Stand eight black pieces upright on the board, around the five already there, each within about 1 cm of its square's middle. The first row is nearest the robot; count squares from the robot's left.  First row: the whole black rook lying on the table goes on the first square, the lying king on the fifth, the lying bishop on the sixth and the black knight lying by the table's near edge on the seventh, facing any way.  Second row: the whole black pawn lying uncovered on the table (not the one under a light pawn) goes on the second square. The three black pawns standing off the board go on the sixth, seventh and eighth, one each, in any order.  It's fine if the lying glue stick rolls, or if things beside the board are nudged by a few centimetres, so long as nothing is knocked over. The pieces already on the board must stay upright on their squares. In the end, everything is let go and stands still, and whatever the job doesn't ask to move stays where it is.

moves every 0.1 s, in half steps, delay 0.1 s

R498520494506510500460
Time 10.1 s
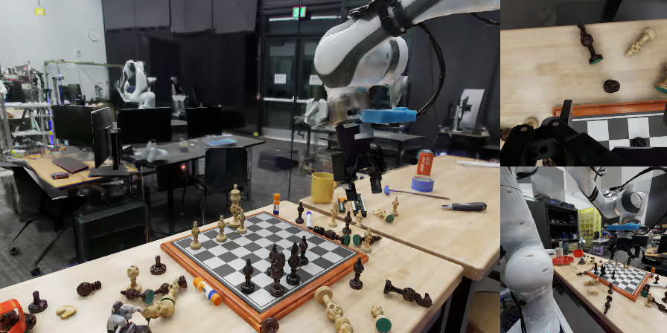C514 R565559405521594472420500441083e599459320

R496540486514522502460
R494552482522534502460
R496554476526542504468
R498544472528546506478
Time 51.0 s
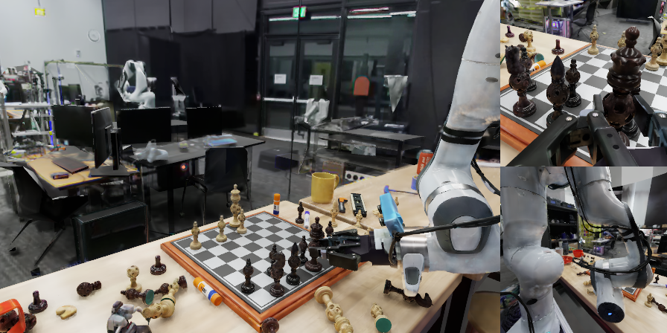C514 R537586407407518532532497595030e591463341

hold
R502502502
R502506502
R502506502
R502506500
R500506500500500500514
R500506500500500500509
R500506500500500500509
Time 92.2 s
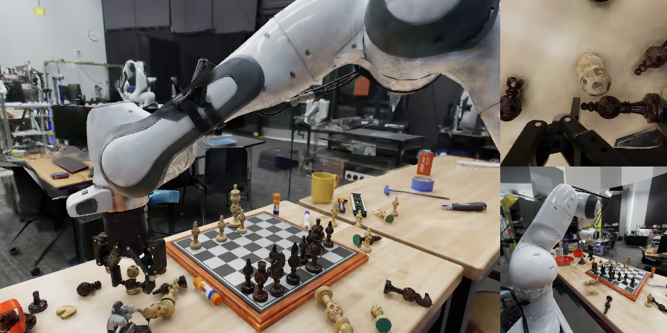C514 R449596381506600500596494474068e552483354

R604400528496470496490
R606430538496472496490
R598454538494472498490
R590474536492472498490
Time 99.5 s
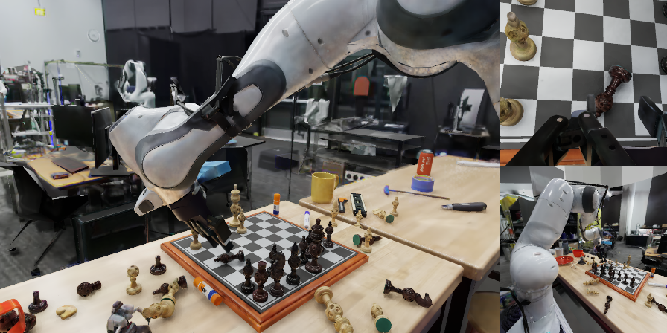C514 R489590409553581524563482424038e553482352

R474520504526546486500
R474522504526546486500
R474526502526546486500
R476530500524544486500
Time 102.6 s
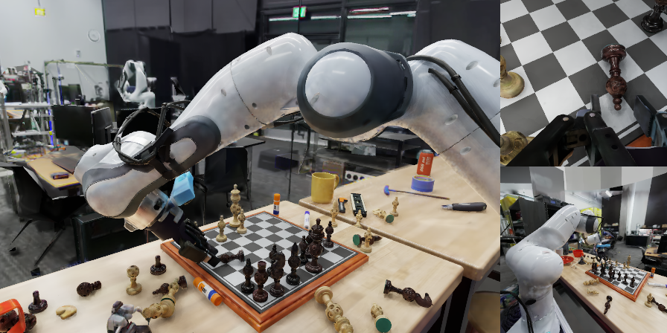C514 R485597410574566514519500402035e534505356

R512500496
R510500496
R510500496
R510498498
R508496498
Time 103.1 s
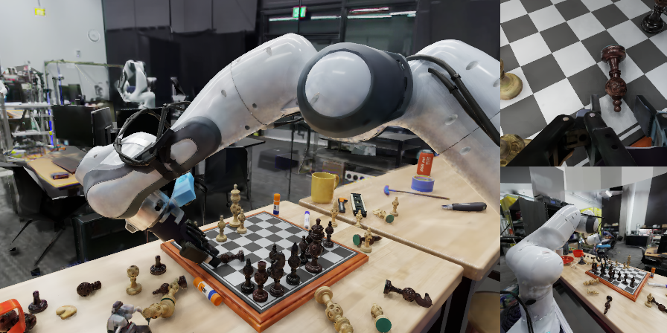C514 R486598410574566514519500402035e535505356

R502494500500500502465
R498496500500500504465
R496498500500500502468
R496502498500500502477
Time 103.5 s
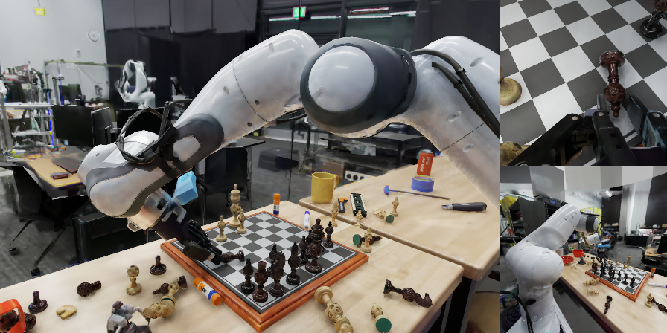C514 R487597410574566514519500402018e535503356

R496504498500500500487
R496504498500500500491
R500488498490496502491
R504472494480494502491
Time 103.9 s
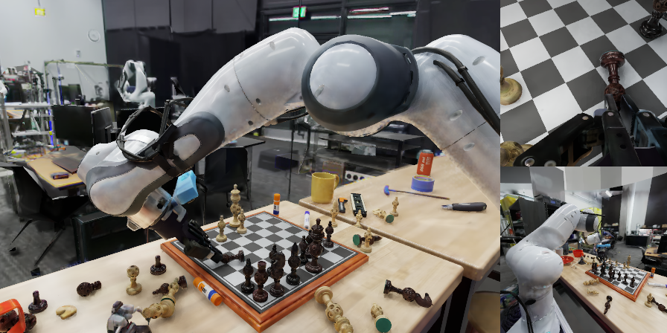C514 R487597410574566514519500402008e536503356

R508458494466488504491
R512446496456484504491
R516442496450480504491
R518444494448478504491
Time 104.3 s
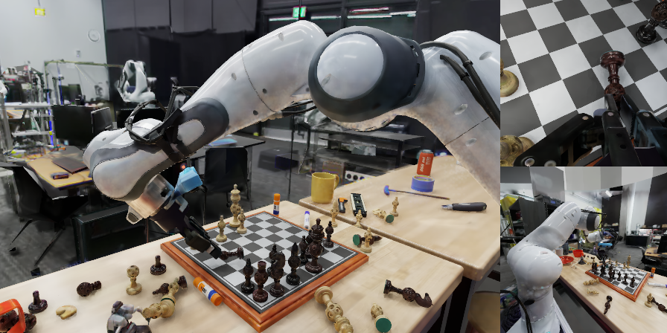C514 R487593409571570508524486404008e538500357

R516448492448478504491
R514452492448476506491
R512456492448476508491
R510456494448476510491
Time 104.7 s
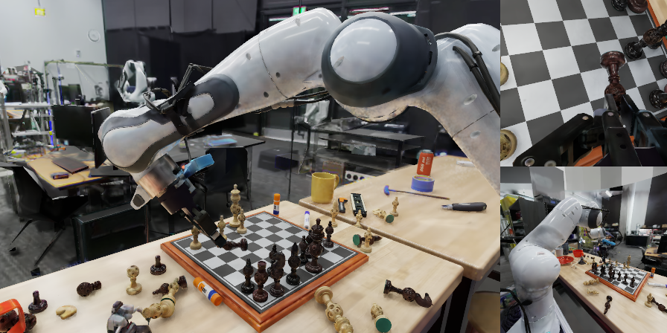C514 R489586407567574497535464413008e543497360

R508456494448476510491
R506456496448476512491
R504458496448474514491
R504458498450474516491
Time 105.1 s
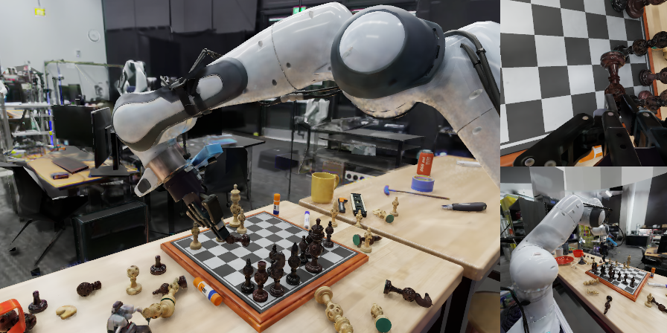C514 R490581406563576486547448429008e546495362

R506460498450474518491
R506458498450474520491
R508458498450474522491
R510458498452474522491
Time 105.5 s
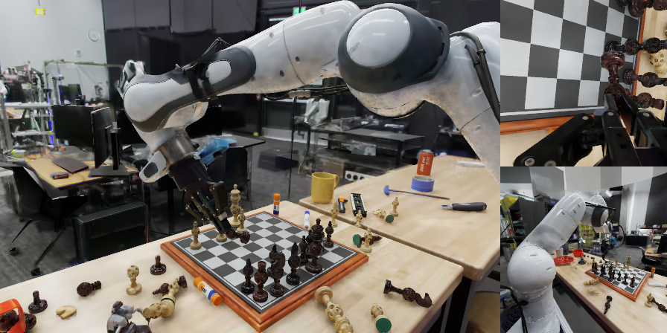C514 R491576404558578475561439449008e550494365

R512460496452474524491
R512462496454474526491
R514462494454474528491
R518462494454474528491
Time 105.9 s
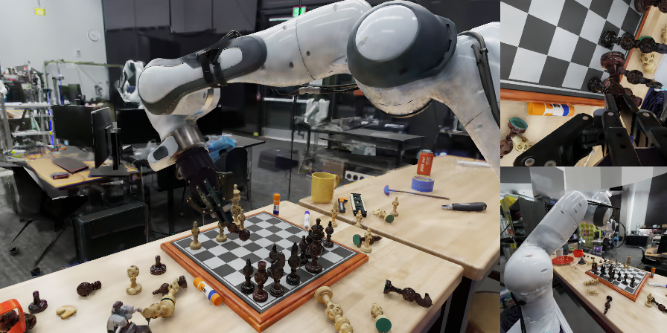C514 R492572403551578465573439470008e554493367

R524466492456472530491
R528468490458472530491
R532474486458472532491
R536476484460472534491
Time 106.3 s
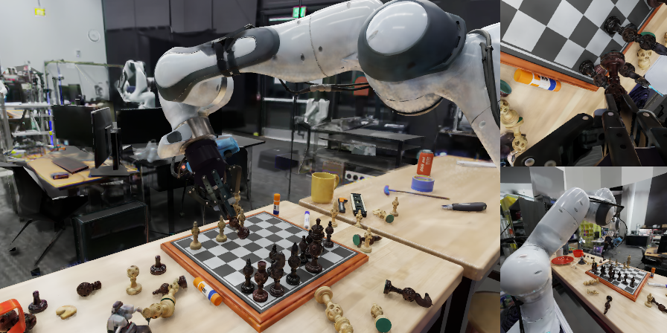C514 R494568401544578454585447492008e559492370

R540480482460472536491
R542484482462474538491
R542494484464474540491e546464492
R542502484466476542491e546466490
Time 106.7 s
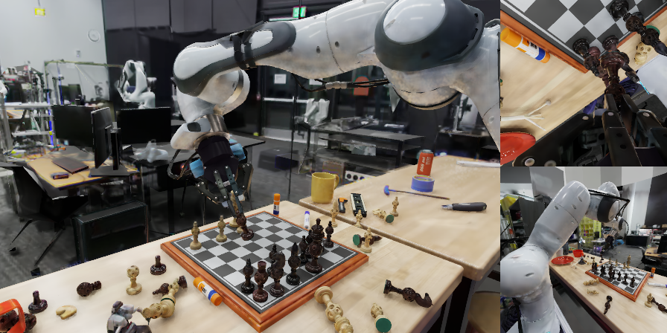C514 R498565398537574444592463511008e565488371

R542512486470476542491
R542520490470476544491
R540542492474478540491
R536554494478482536491
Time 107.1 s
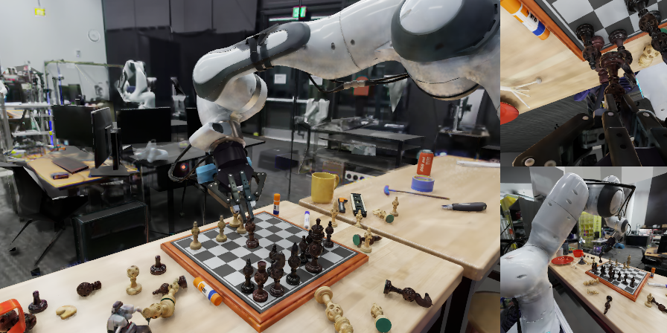C514 R503568396529571436595484525008e571485371

R528548496486486528491
R522544496490490518491
R514536500496492512491
R510530502498494510491
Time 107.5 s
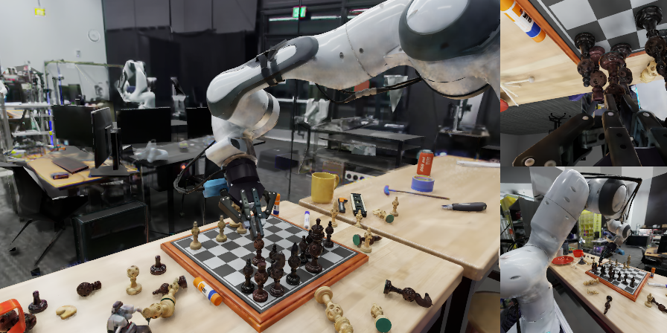C514 R508576394525569432595496530008e575485372

R508528506498494510491e516510514
R508522510498494508491e516512518
R508518516500494508491
R508520520500494506491
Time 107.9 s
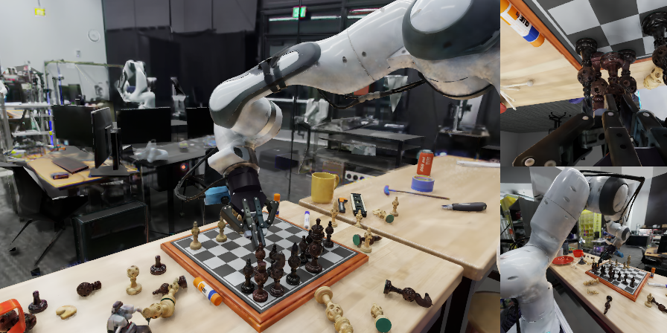C514 R509580392524569431595498530008e577485373

R506522520500494504491
R506524520500494504491
R506526520500494504491
R506520520500494504491e512522524
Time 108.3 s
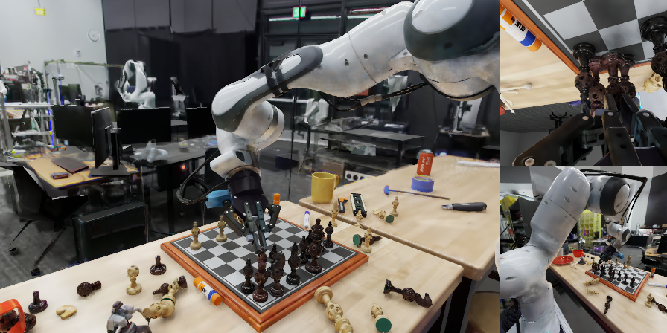C514 R509582392523569431595498530008e578485373

R504514522500494504491e512520524
R502510522502494506491
R500508522502496504491
R500506522502496504491
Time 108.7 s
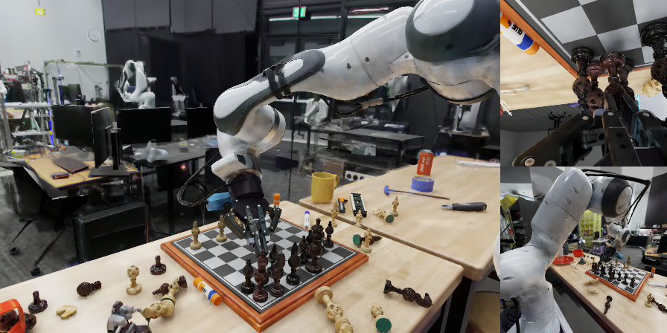C514 R510584392523569431595499531008e579486375

R500506522
R498504520
R496502516
R496500512
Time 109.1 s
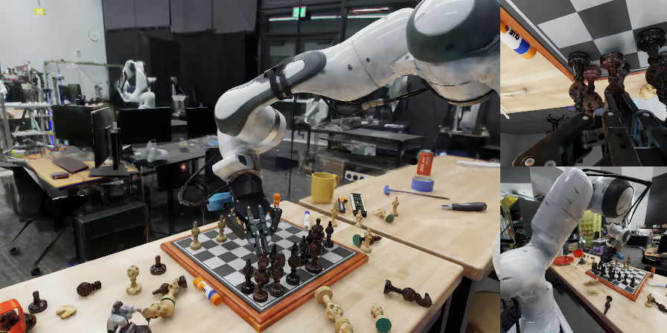C514 R510585393524570432595499532008e579486375

R496498508
R498498504
hold
R502496498
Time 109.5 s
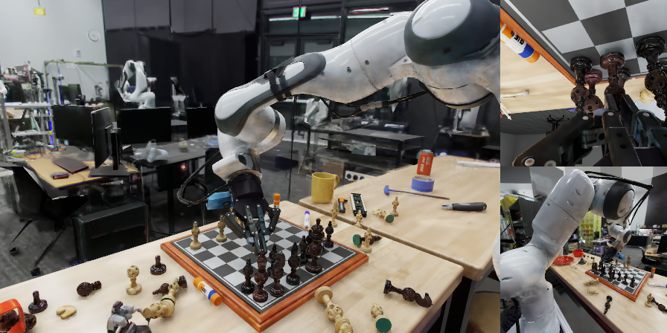C514 R510585395522570432595500532008e579487376

R504496496
R504496496
R504496498
R504498498
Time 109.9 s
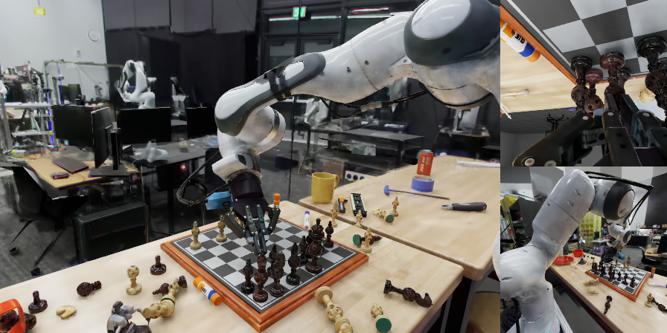C514 R510585395523570432595501532008e579487376

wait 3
R502502502
R502504504
R502504504
R502502504
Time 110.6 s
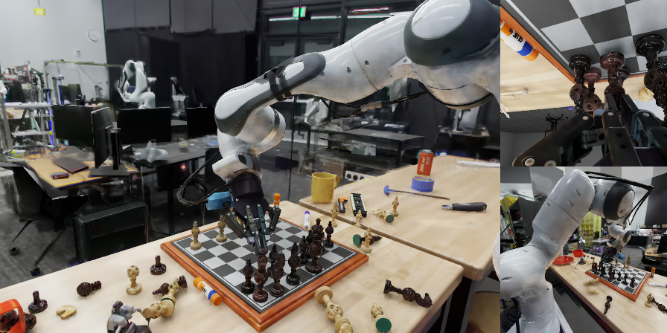C514 R510585395523569432595500533008e579488376

R500502504
R500504502e508510512
R500502502e510512512
hold
R498504500
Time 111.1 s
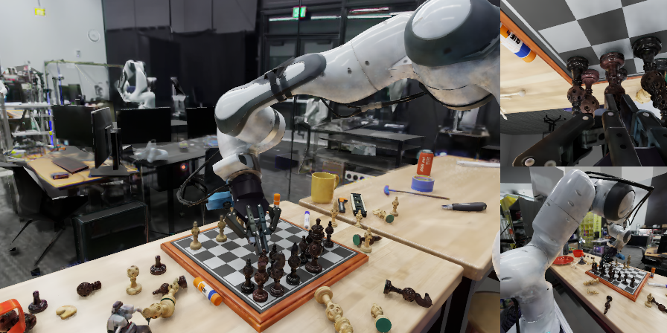C514 R510585395524570433594500534008e580488377

R498506500
R496506498
R496504498
R496502498500502498514
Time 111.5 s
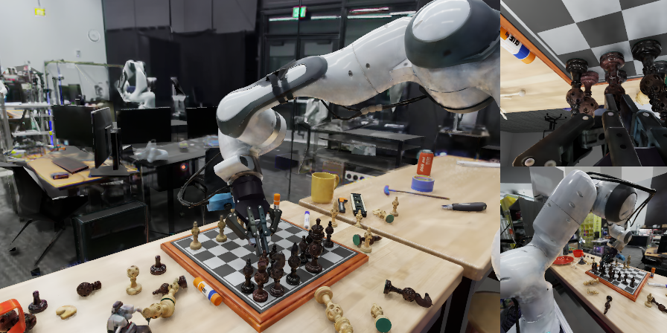C514 R511586395523569432594501533008e581489378

R496500498502502498509e510510512
R496498498502502498509e512510512
R496498498
R500480516502506498500
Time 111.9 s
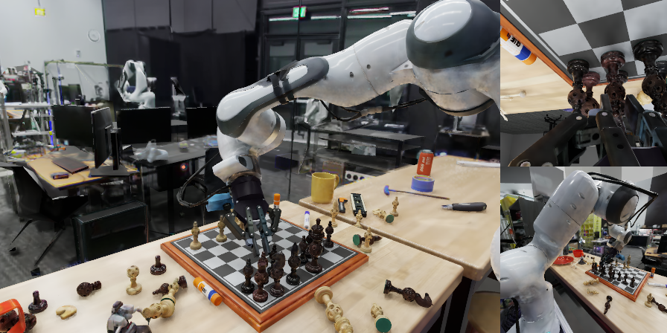C514 R510586395524570432594500533017e581490379

R502464532504508498500
R510434558508518498500
R516414576514528498500
R536418576516534498500
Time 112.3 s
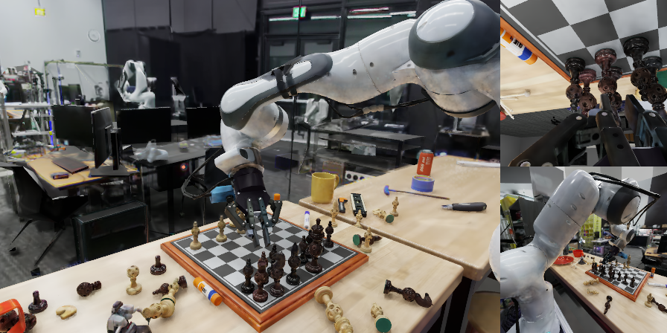C514 R511581401521571433596498527017e583489379

R552426566516536498500
R558440548512534498500
R564454538512536498514
R568466532512538498515
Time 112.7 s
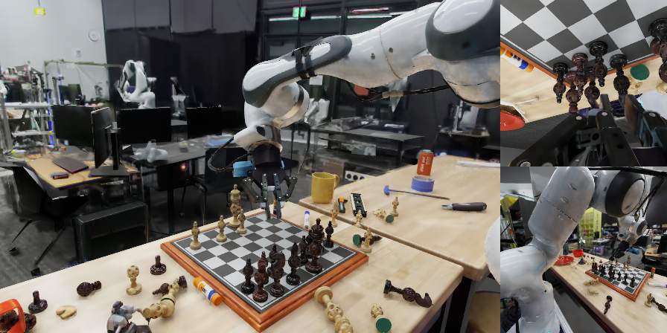C514 R518572414510576435599496510018e589485376

R562478522512534498512
R566488524514538498500
R570496524514542498500
R562500518514536498500
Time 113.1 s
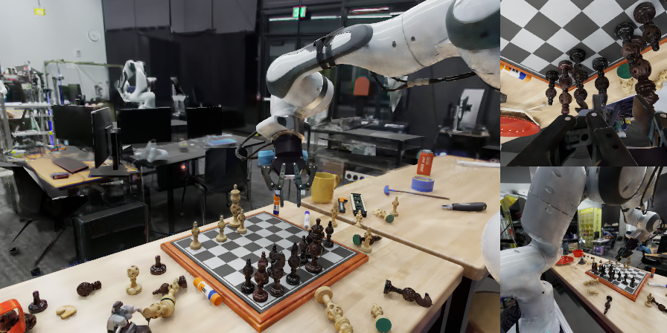C514 R528568420499578438600495493032e595481372

R568504520514540498500
R570506524514542498500
R560506518512538500500
R566508520512540500500
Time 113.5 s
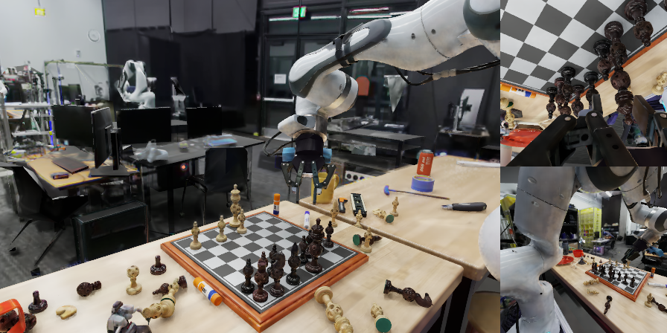C514 R538568426489581442597495475032e600476367

R570512524510544500500
R558510518510538500500
R564512520510542500500
R566514524508544502500
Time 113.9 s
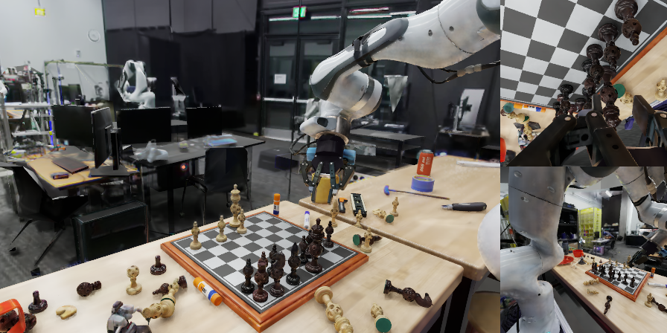C514 R548570431478582447590496457032e603474363

R556512518508538500500
R562514520506542502500
R566518524506544502500
R558514520506540502500
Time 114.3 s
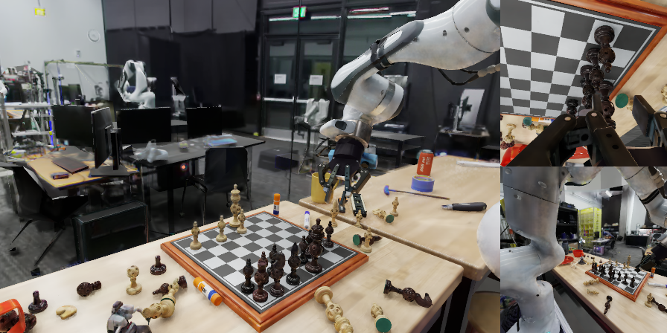C514 R558572436468582453581498441032e606473361

R564518522506540502500
R568520524504544502500
R560518522504540502500
R564522522502540504500
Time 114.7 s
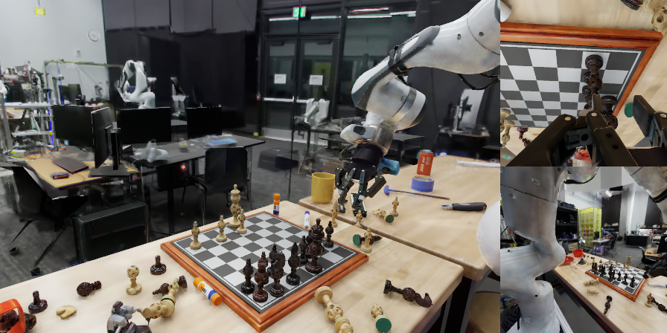C514 R568575441458581460569499427032e610473360

R568526524502540506500
R562528524502538506500
R564538526500538506500
R564542528498538508500
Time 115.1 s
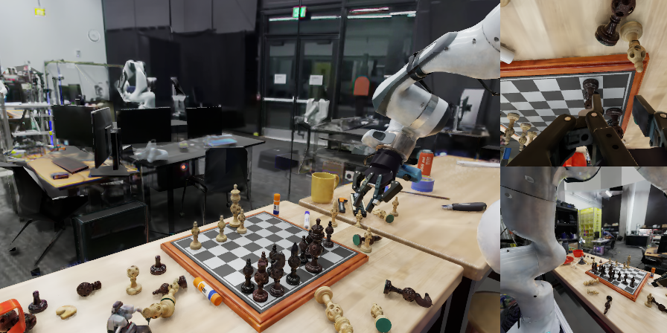C514 R579579445451580467555500417032e614473360

R560544528498536508500
R544536522500528506500e512510510
R536530522500524506500e508510510
R528522522502518504500
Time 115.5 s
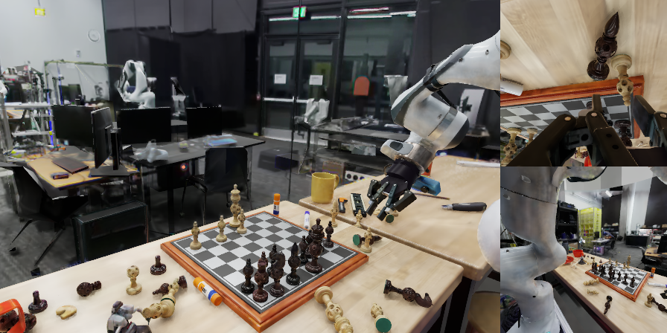C514 R589585447444578472543499410032e618476361

R524518524502514502500
R520514526504512502500
R518512526504512502500
R516512524504512504500
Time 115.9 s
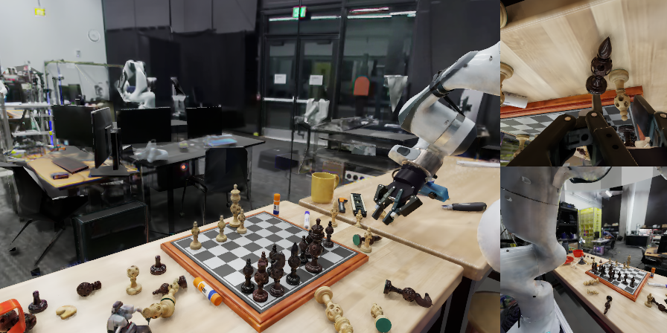C514 R593588449442577474538498407032e620477362

R514510522504512504500
R514510522504510502500
R514510522504510502500
R512508520504510502500
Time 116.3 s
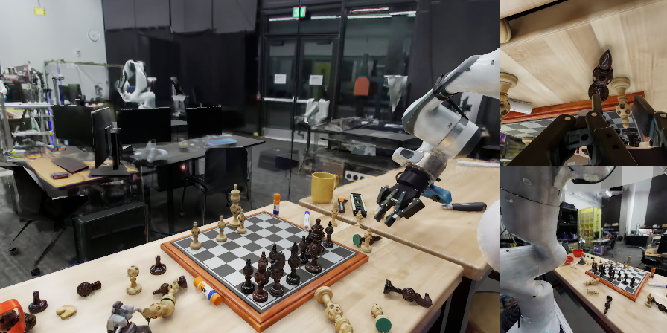C514 R595589450440576476535498406032e621478363

R510504518504508502500
R506502516504508502500
R502500514504506502500
R502498514504506502500
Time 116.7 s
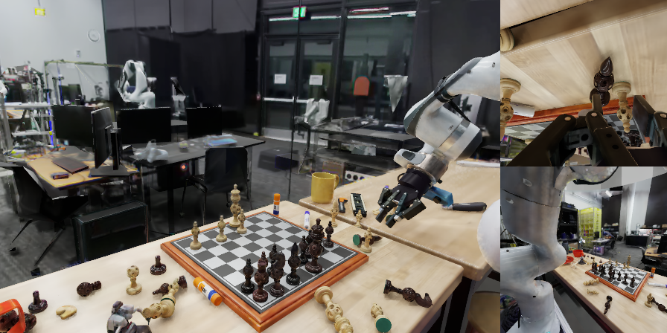C514 R596590451440576477534498406032e622479364

R502498512504506502500
R502498512504506502500
R502500510
R502500506
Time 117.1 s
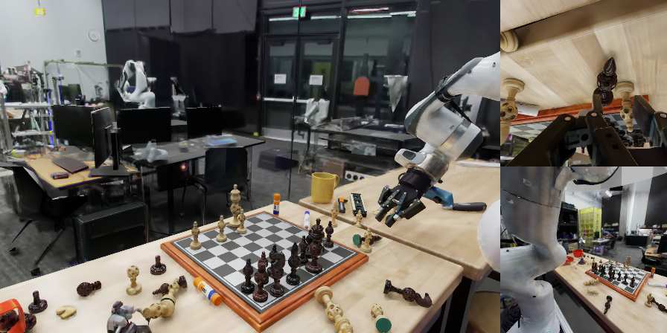C514 R597590452439576478532499405032e622479364

hold
hold
hold
hold
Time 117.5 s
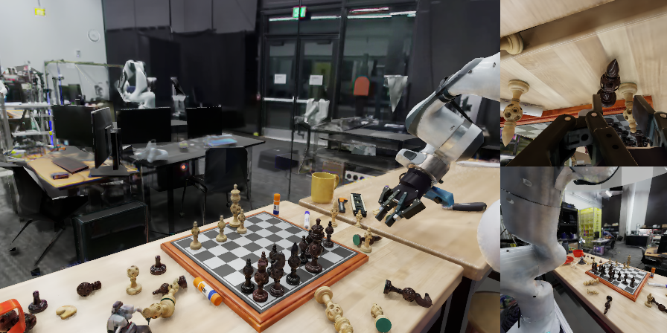C514 R597590453438576480531500405032e622479364

hold
hold
hold
hold
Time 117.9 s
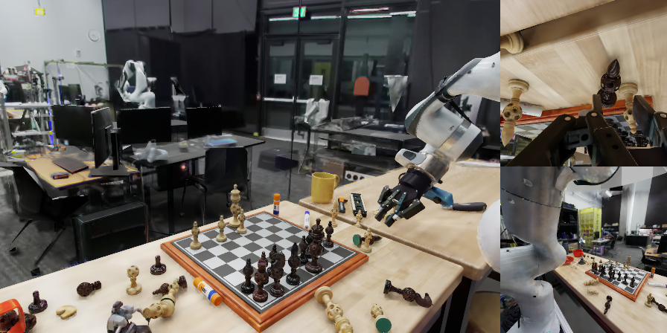C514 R597590453438576480532500405032e622479364

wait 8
R498500496
R498502496
R492524492
R484548488498498500500
R482558490
R482560494
R486554500
